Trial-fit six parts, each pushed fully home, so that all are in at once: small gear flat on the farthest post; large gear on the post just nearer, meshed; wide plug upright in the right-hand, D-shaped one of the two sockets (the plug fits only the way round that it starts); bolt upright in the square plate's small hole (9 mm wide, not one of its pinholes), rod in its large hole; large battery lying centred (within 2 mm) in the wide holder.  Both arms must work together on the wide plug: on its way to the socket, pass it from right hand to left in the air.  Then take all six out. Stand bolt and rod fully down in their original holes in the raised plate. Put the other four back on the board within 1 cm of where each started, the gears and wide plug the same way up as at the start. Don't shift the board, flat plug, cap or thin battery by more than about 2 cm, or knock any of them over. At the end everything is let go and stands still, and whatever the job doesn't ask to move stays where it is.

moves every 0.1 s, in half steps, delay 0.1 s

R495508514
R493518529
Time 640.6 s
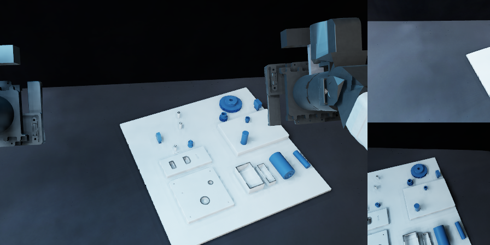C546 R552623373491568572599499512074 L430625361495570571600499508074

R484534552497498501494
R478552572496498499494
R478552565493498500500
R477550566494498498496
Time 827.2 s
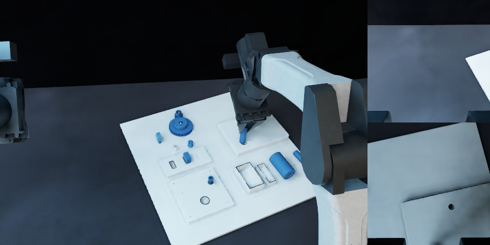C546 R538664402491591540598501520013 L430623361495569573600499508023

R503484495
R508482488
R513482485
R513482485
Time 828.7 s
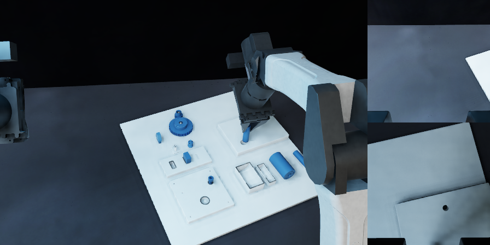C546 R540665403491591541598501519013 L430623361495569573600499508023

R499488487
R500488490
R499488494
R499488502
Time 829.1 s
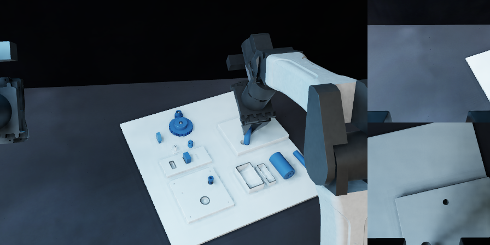C546 R541664401492592538598501519013 L430623361495569573600499508023

R497488508
R497488512
R497490512
R497492512
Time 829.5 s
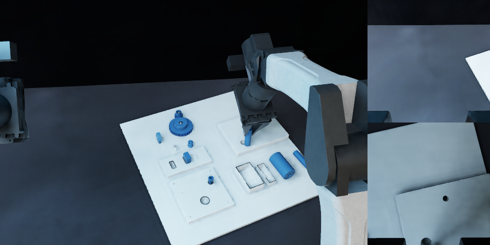C546 R541664400492592537598501519013 L430623361495569573600499508023

R498492511
R498494511
R498494511
R498494511
R498496511
R498496511
R498496511
R499496509
R498496506
R498496506
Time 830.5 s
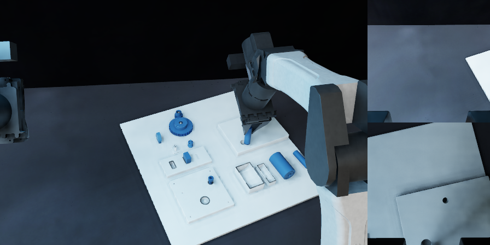C546 R541664401491592539598501519013 L430623361495569573600499508023

R499498504
hold
hold
hold
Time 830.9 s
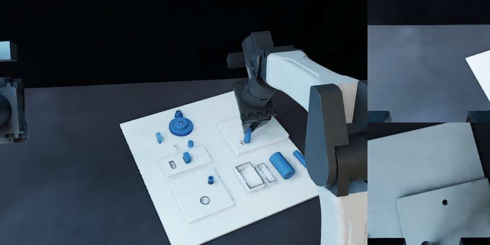C546 R541663401491591540598501519013 L430623361495569573600499508023

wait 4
R497506498
R495510497
R494516498
R494522498
R495524497
R495526494
R496528492494500498490
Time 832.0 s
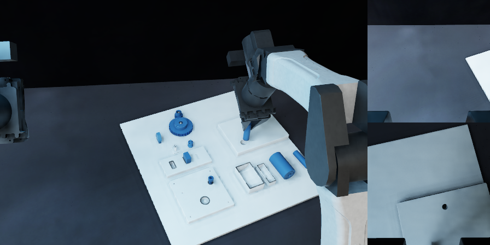C546 R540663403491590542598501519013 L430623361495569573600499508023

R496528492491500499490
R496528492491500499490
R496528492491500499490
R496528492491500499490
R496530492491500499490
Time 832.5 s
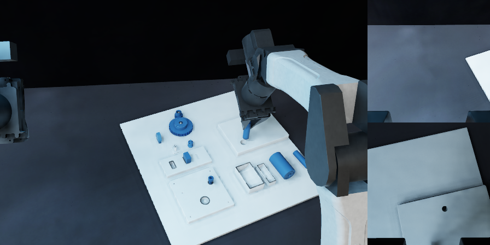C546 R540662403491590543598501519013 L430623361495569573600499508023

R494530491491500499490
R496530492491500499490
R497528491491500499490
R500520493494502498490
R502510494
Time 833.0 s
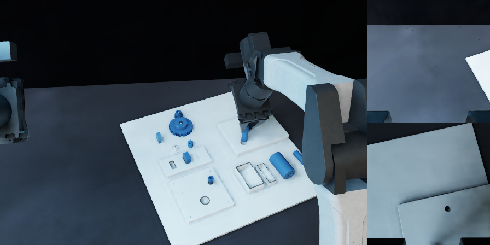C546 R539665403491591541598501520013 L430623361495569573600499508023

R502510494
R502510494
R502510494
R502508494
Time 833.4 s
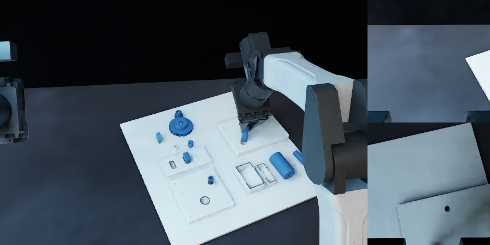C546 R539665403491591541598501519013 L430623361495569573600499508023

R502510494
R502508494
R502508494
R502508494
R502508494
R501498498
R502488501500500500490
R500482500
R500476500
R499476497494500498490
